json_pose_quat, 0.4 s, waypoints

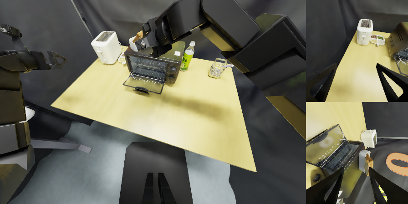R 606 40 303, 57 53 -63, 47 41 78, 61. L 598 493 247, 87 -2 -50, -2 -100 0, 99. Base. Camera 218 22 500, 50 0 -87, 0 -100 0
{"right": {"position": [0.606, 0.040, 0.303], "rotation": [0.166, 0.368, 0.824, 0.399], "gripper": 0.061}, "left": {"position": [0.598, 0.493, 0.247], "rotation": [0.006, 0.866, -0.008, 0.499], "gripper": 0.099}, "base": [0.000, 0.000, 0.000]}

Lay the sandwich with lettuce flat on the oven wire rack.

{"right": {"position": [0.701, 0.030, 0.324], "rotation": [0.157, 0.363, 0.830, 0.393], "gripper": 0.066}, "left": {"rotation": [0.007, 0.866, -0.008, 0.500], "gripper": 0.100}}
